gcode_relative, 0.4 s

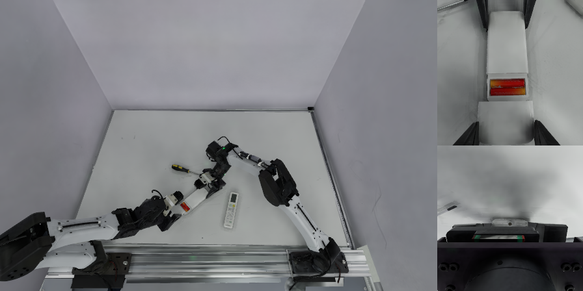R 283 36 16, -50 57 -65, -74 -67 -2, 54. L 183 149 46, 43 -48 -77, -75 -67 0, 53. Camera -116 -25 964, 56 -1 -83, -1 -100 0

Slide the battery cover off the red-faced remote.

T1 G91 G1 X0.3 Y-0.2 Z0.0 A0.0 B0.0 C0.0 S12.8
T2 G91 G1 X6.5 Y2.4 Z0.6 A0.1 B-0.1 C-0.4 S47.2
